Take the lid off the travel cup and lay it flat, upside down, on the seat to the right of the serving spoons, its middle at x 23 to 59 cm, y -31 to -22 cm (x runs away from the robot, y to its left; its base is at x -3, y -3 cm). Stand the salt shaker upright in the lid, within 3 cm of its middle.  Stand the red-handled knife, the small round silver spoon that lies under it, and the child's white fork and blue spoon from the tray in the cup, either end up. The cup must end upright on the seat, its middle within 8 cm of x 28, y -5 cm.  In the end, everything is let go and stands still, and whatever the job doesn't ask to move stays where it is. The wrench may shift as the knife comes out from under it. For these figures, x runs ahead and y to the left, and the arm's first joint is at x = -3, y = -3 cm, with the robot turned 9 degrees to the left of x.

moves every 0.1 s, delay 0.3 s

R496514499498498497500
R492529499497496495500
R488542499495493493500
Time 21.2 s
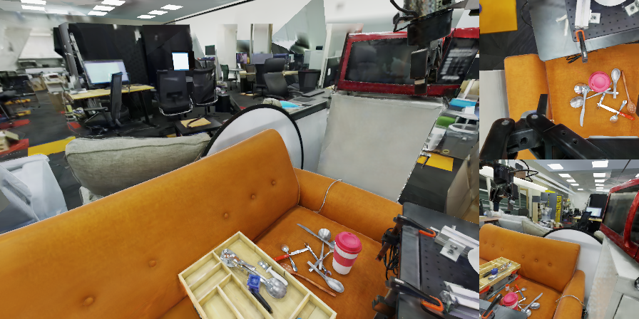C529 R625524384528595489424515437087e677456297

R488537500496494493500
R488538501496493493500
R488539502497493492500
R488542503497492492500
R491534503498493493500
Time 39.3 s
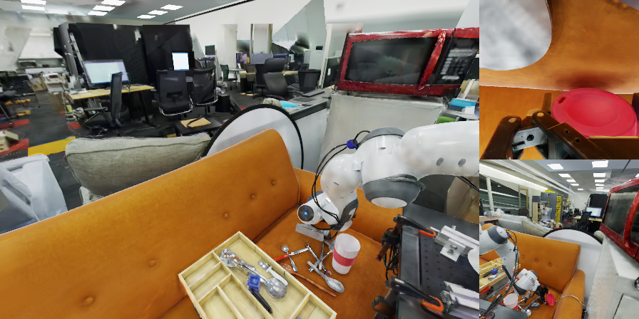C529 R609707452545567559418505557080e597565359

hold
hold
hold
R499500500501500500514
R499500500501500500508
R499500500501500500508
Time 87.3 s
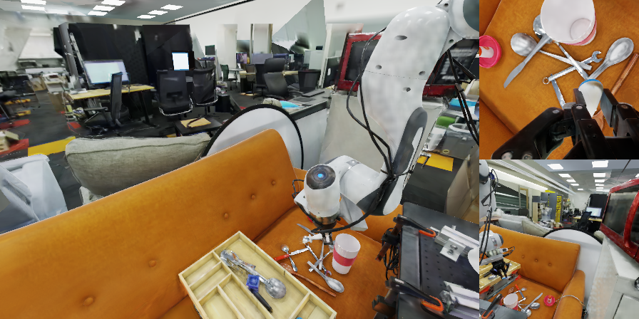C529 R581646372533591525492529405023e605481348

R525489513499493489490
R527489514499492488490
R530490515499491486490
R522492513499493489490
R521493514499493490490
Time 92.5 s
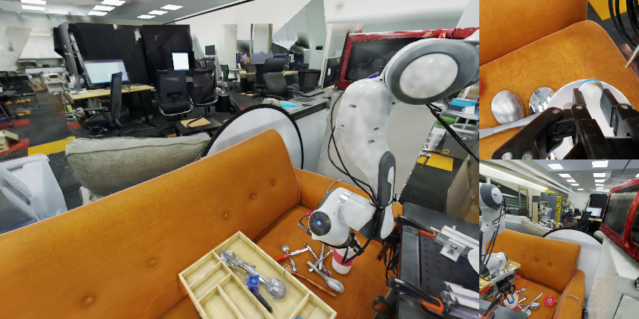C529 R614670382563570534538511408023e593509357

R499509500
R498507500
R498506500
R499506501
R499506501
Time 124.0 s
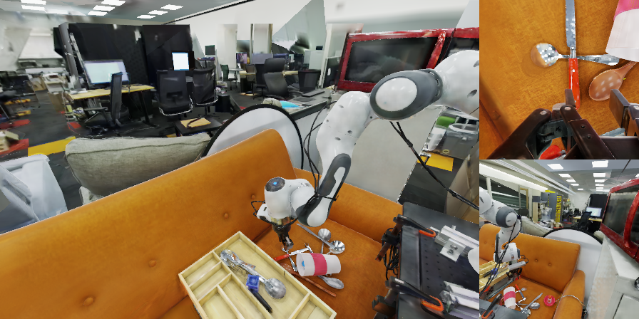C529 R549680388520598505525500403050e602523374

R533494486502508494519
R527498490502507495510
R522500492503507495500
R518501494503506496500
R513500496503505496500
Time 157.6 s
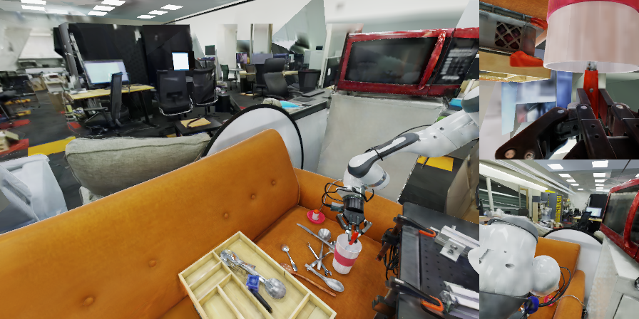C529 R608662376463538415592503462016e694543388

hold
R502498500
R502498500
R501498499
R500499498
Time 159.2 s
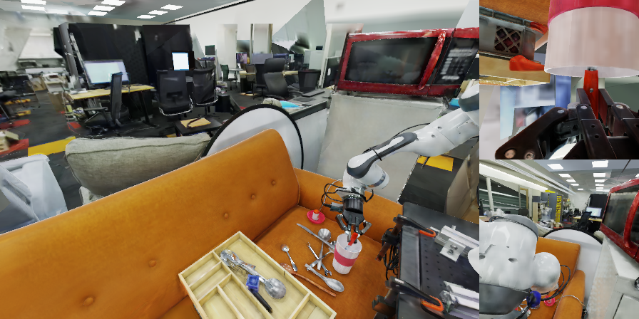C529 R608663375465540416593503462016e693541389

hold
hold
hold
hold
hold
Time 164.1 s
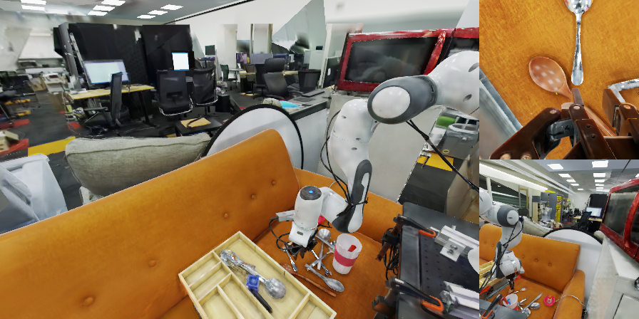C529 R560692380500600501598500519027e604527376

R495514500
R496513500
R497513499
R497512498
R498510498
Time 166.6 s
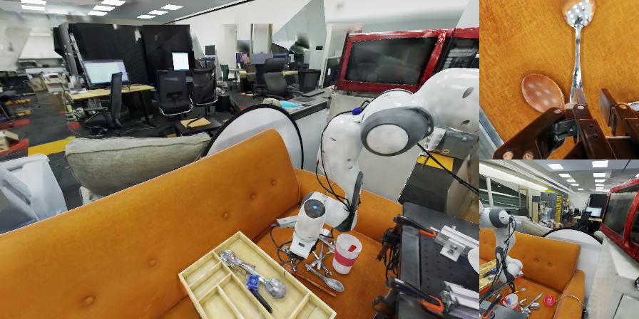C529 R560701383498599513598499521021e592537363

R494521505
R494521504
R494520503
R494518502
R494515501
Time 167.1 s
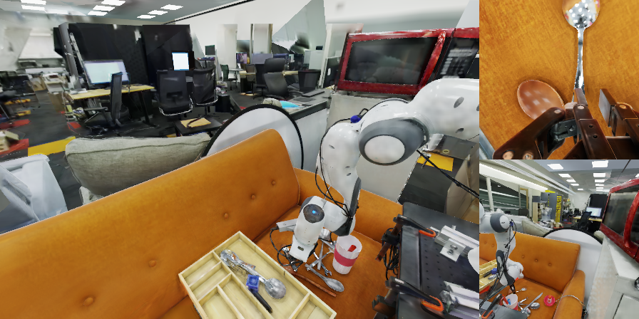C529 R560706384498599514598499521021e593542363

R494513500
R495511500
R495511500
R495511500
R496510500
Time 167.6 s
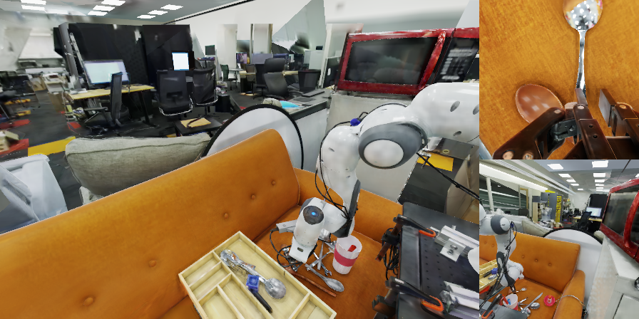C529 R560708384498599514598499521021e593544364

R498508501
R500505501
R500503500
hold
hold
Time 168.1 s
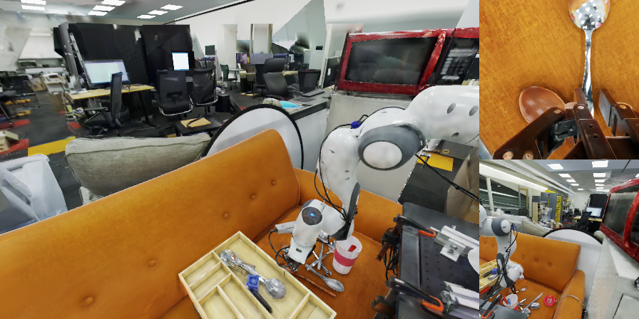C529 R559710384497599513598500521021e594546364

hold
R501500499501500499479
R501500499501500499479
R501501499500500499483
R502501499500500499486
R502501499500500499486
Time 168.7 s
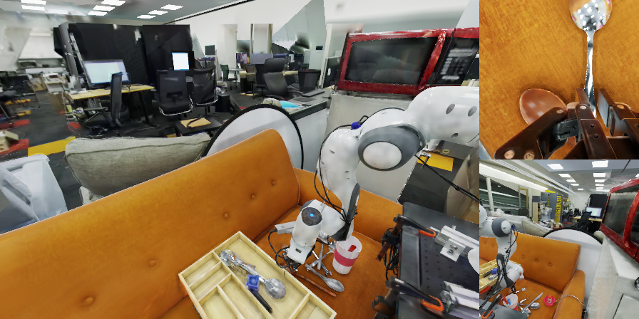C529 R558710385497599513598500521015e595547365

R503501499500500499486
R503501499
R503501499
R503501499
R503501499
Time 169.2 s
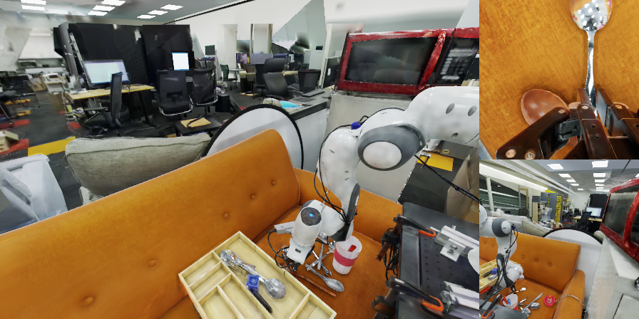C529 R558710385497599513598500522015e595546365

R503501499
R503501499
R503501499
R503501499
R503501499
R503501499
R503501499
R503501499
R503501499
R503501499
R503501499
R503501499
R503501499
R505477498498501500490
R508454497496502499490
R517432492490504499490
R526414488484506499490
R528425489486504499490
R536422486483504498490
R542421480481504498490
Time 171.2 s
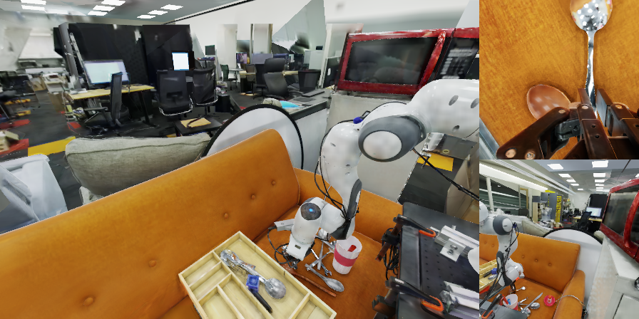C529 R558702384497600507598502518015e600539371

R535437477484503498490
R537433476482503498490
R541431477481504498490
R544427475477505498490
R537442480483503499490
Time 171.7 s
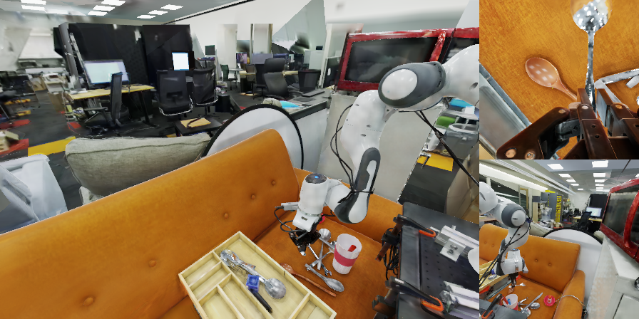C529 R566681383496599487599506510015e624520387

R541443481482503499490
R544447480480504498490
R545445478477505498490
R547447482476506498490
R550452484475506498490
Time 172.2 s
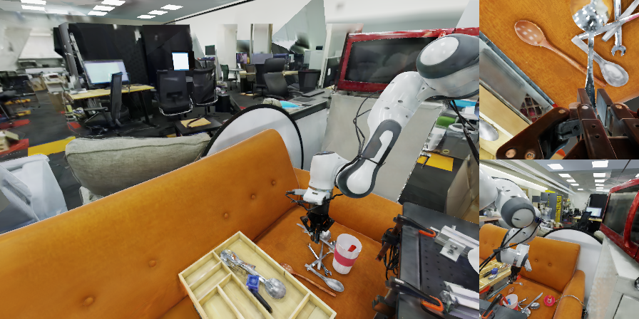C529 R576661379494592462600507501015e652511393

R550460485475506498490
R548466485475507498490
R542475486476506498490
R535483489478506498490
R528490491482505498490
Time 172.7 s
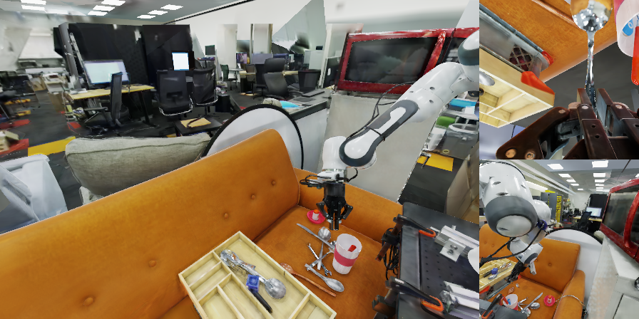C529 R593643377488573433599505488015e677510391

R518495492487503498490
R515498492489502498490
R515499492490501497490
R516499493491501497490
R518500494492501497490
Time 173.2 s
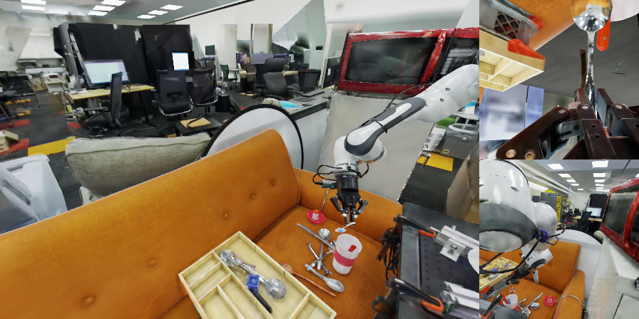C529 R601639376482559421598504480015e686513389

R519501495492501497490
R519501494492500497490
R519502494492500496490
R516502494494500496490
R513503493496500496490
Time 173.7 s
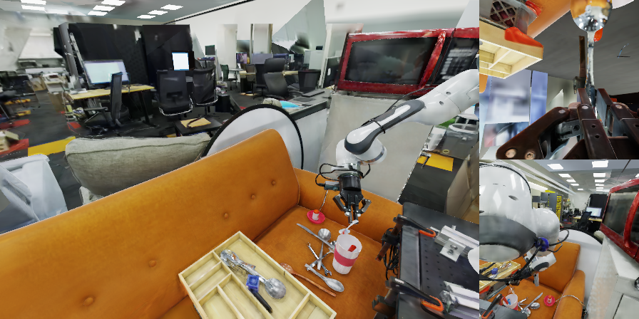C529 R604637377480552417598503478015e689516389

R511503493498499496490
R511503492498498496490
R511503492498498496490
R510503493499498496490
R509503494499499496490
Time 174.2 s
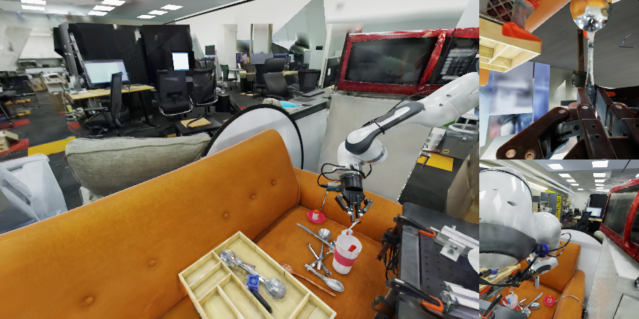C529 R605637377479548415597502477015e690517389

R506502496500499497490
R504501497500499497490
R502499498
R501498499
R502498500
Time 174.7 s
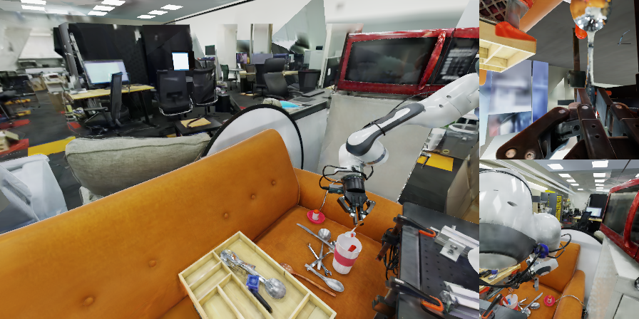C529 R608638375480547414597500477015e690518389

R502498501
R503499500
R502499499
R501500498
R500500498
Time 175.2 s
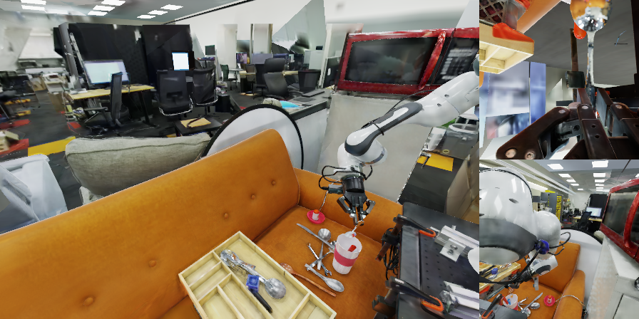C529 R608638375482548414598498478015e688516389

hold
hold
hold
hold
R499515501
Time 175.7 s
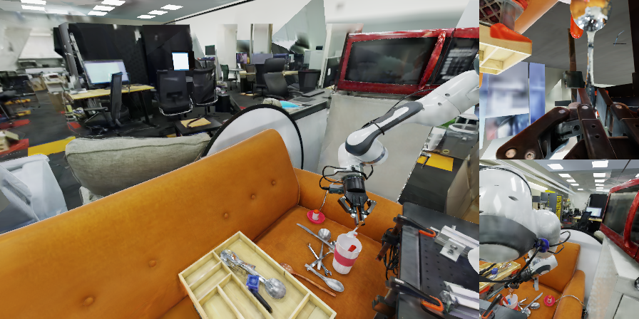C529 R609638375482548414598497478015e688517390

R498530501
R498544501
R495556502
R493561503501499503490
R492560504501498503490
R493555504501498503490
R493548505502498503490
R495542505502498502490
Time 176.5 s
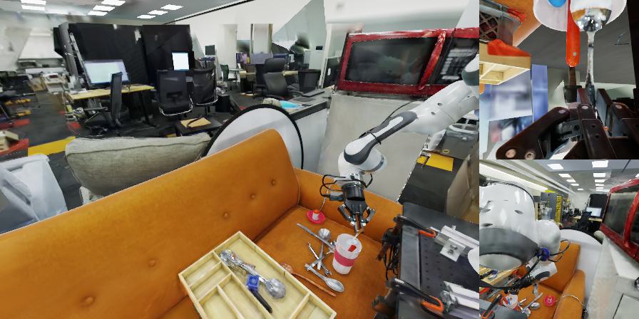C529 R610651374481547414597496476015e685524391

R496535505502498502490
R497531504502497502490
R497528503502497502490e487520503
R497526502502497502490e486517503
R497525502502497502490
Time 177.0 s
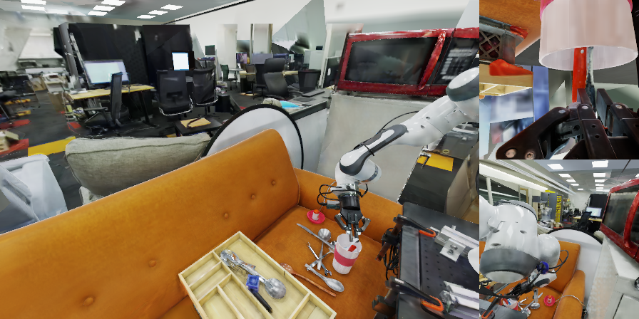C529 R609661375480546414597496476015e682533393

R495524501502498502490
R494523501
R494521500
R495518500
R495515500
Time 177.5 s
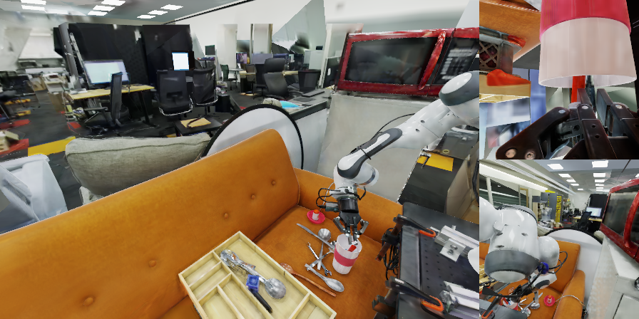C529 R609666375482548414597496478015e680536394

R495514500
R495513500
R496512499
R497509499
R499505499
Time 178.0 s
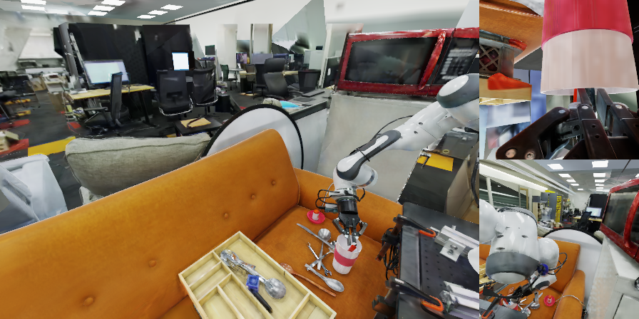C529 R609668375482548414597497478015e679538394

R500502500
R502500501
R502499501
R502498501
R502498501
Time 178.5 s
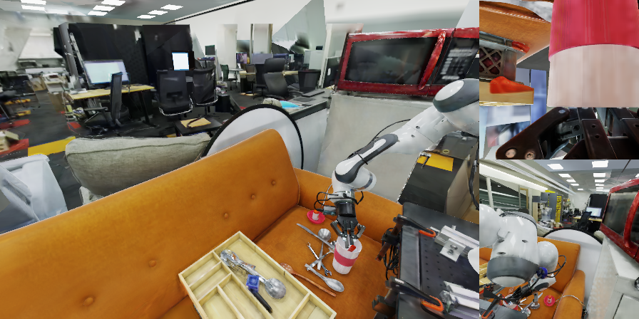C529 R607671375481547414597498477015e678540394

R502498500
R502498500
R502498500
R502498500
R501498499
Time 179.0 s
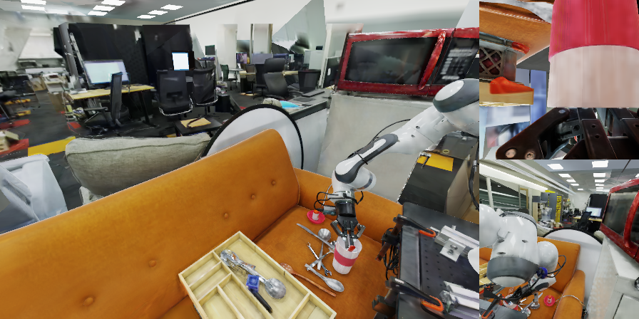C529 R608671375481548414598498478015e678540394

R501498499
R500498499
R500498499499500500514
R500498499499500500512
R500498499499500500512
R500498499
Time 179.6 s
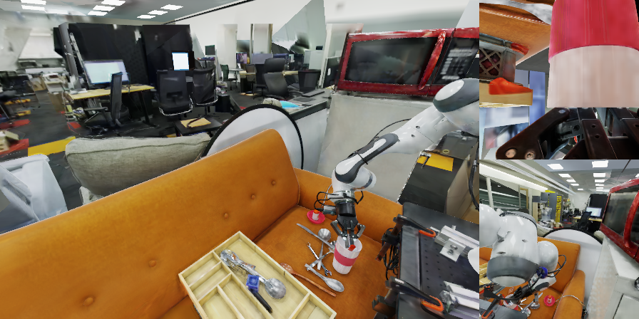C529 R608671375482548414598498478015e678540394

R500498499
R500498499
R500498499
R500498499
hold
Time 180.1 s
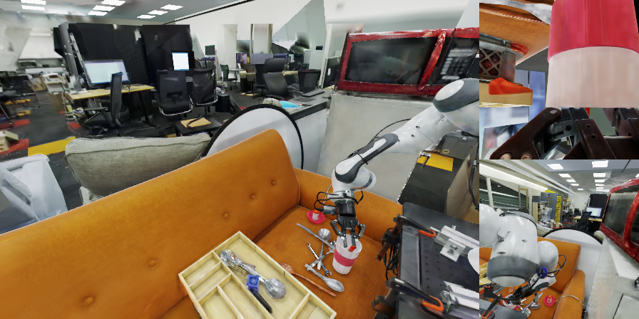C529 R608671375482548414598498478027e678540394

hold
hold
R500487504
R501475508
R502464512502501500500
R503458514504501499500
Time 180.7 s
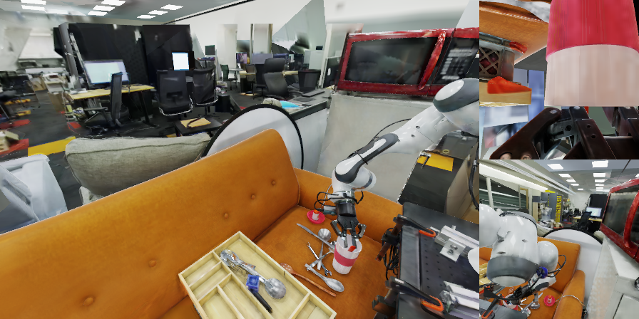C529 R608670375482548414598498479027e679539394

R505456514510501498500
R506456514516501496500
R506458515521501495500
R507459515525500494500
R509459514527500494540
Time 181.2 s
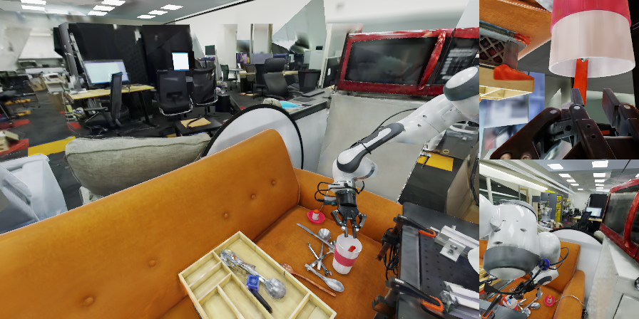C529 R608658381482553417598499478027e681528393

R510459514528500494540
R510459515528500494540
R511459516528500494540
R509470511521500496539
R508481507514500497530e489459479
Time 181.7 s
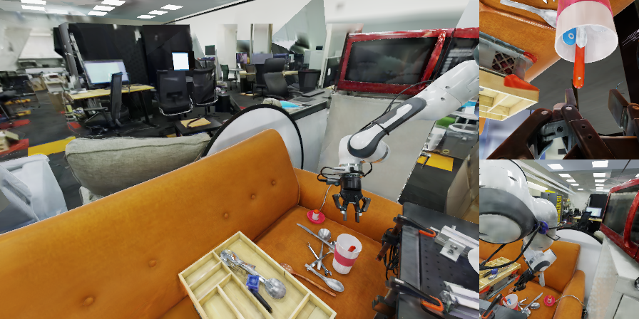C529 R609644388486576436597500478048e683505387

R505491504508500499521e491476488
R501498504505501500511
R497500505504502501500
R496501506504502501500
R497501505503502501500
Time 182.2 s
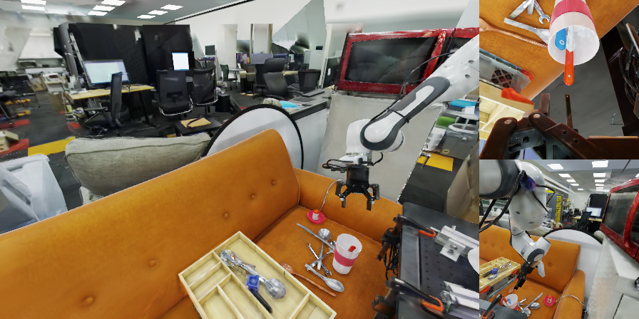C529 R613636389491585448598498480088e681489380

R499500504
R500500502
hold
hold
hold
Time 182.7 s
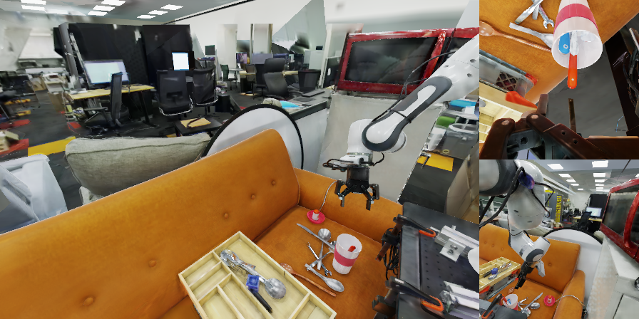C529 R612637391489587451597500478087e681488380

hold
hold
hold
hold
hold
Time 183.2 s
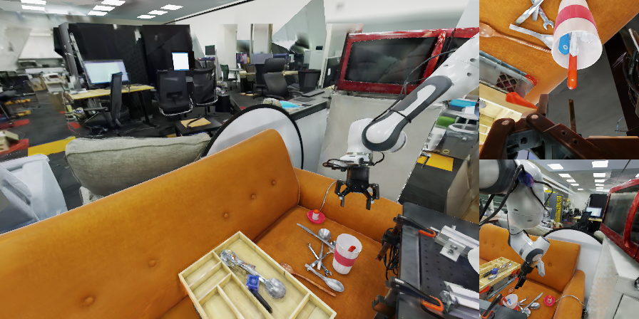C529 R612637391489587451597500478087e680488379

hold
hold
hold
hold
hold
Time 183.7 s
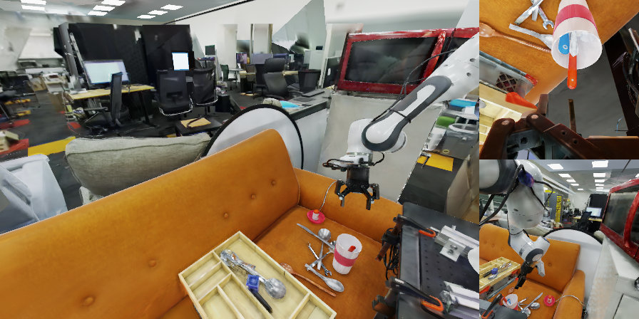C529 R612637391489587451597500478087e680488379

hold
hold
hold
hold
hold
